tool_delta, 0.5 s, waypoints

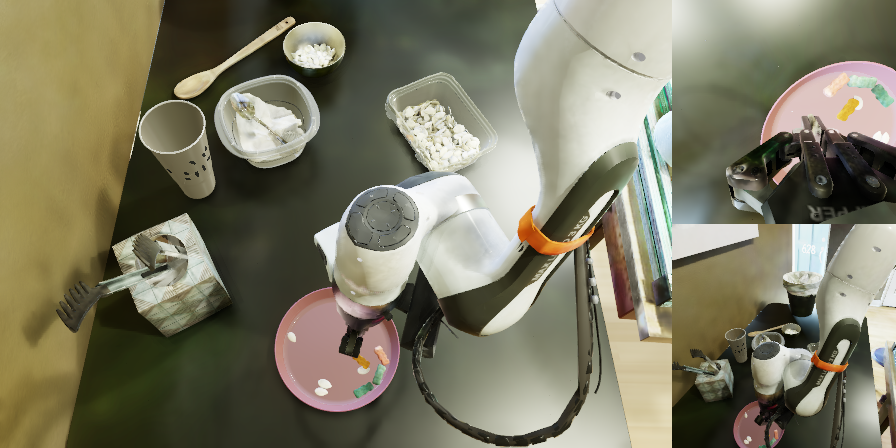R 29 800 222, -4 100 -4, -30 -5 -95, 10. Camera 817, 0 89 45, 100 0 0

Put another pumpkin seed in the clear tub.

R504444436501500500490
